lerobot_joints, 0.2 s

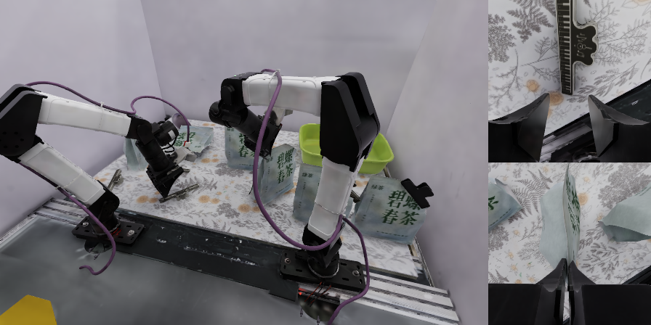R joints 58 90 82 -86 46 99, 218 -134 196, 59 -43 -69, -61 -79 -3, 1. L joints -30 69 37 -44 4 13, 166 205 47, 18 -18 -97, -69 -72 1, 48. Camera -365 -186 576, 80 17 -57, 20 -98 -1
{"right_j1.pos": 58.4, "right_j2.pos": 89.6, "right_j3.pos": 81.6, "right_j4.pos": -86.5, "right_j5.pos": 45.6, "right_j6.pos": 99.3, "right_grip.pos": 1, "left_j1.pos": -30.1, "left_j2.pos": 69.0, "left_j3.pos": 37.2, "left_j4.pos": -43.6, "left_j5.pos": 4.2, "left_j6.pos": 13.4, "left_grip.pos": 51}

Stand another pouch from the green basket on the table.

{"right_j1.pos": 57.8, "right_j2.pos": 90.8, "right_j3.pos": 81.7, "right_j4.pos": -89.0, "right_j5.pos": 49.5, "right_j6.pos": 99.0, "right_grip.pos": 0, "left_j1.pos": -30.1, "left_j2.pos": 69.0, "left_j3.pos": 37.2, "left_j4.pos": -43.6, "left_j5.pos": 4.2, "left_j6.pos": 13.4, "left_grip.pos": 51}
